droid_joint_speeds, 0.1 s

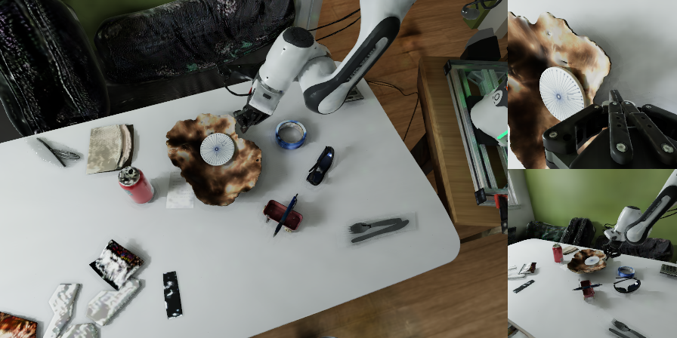R joints -12 49 16 -100 -20 170 -107, 744 63 51, 39 10 -92, -78 -48 -39, 1. Camera 674 623 881, 3 -46 -89, -100 -7 0

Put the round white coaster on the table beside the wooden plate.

[0.00, 0.00, 0.00, 0.01, 0.01, 0.00, -0.01, 1.00]
